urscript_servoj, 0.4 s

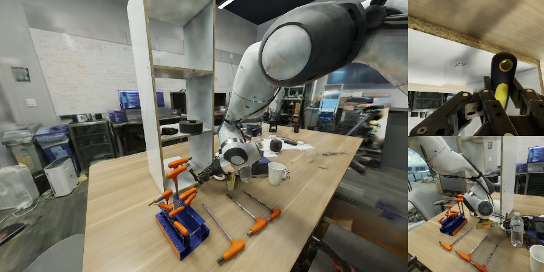R joints 18 44 -24 -111 124 132 -141, 701 26 80, 67 47 -57, -57 82 0, 27. Camera 159 370 501, 78 -56 -28, -58 -81 -1
servoj([0.3178, 0.7670, -0.4272, -1.9446, 2.1674, 2.3118, -2.4529])
rq_move(178)

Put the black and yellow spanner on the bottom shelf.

servoj([0.3258, 0.7899, -0.4127, -1.8925, 2.1847, 2.3541, -2.4265])
rq_move(255)
